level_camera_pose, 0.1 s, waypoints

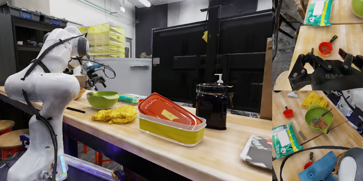R -267 163 1283, 57 79 -21, -55 18 -82, 89. Camera 235, 0 13 99, 100 0 0
R433541571557579479445518418089

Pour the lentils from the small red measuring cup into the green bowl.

R438552569553580471436515425089
